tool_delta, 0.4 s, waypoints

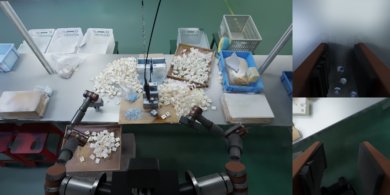R 301 1231 576, 17 94 31, 88 0 -47, 31. L -463 1304 792, -1 98 20, 100 -1 7, 20. Camera 1311, -2 83 56, 100 2 0

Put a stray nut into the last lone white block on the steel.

R500499500500499501499 L500500501500500501481
